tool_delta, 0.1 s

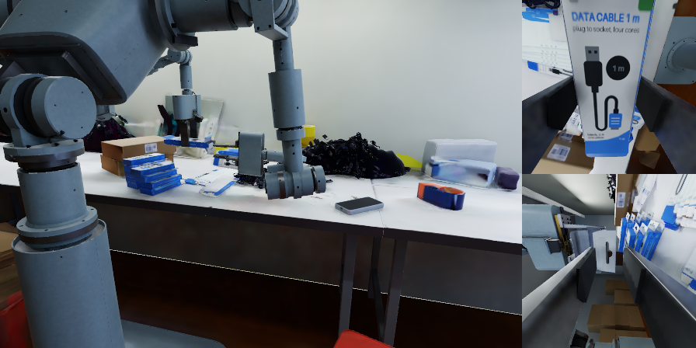R -161 224 1147, -96 -4 26, -3 100 3, 33. L -270 196 1178, 0 100 1, -26 1 -97, 62. Camera 382, 0 26 96, 100 0 0

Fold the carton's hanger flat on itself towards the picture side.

R499501512500500500501 L500500500500500500486
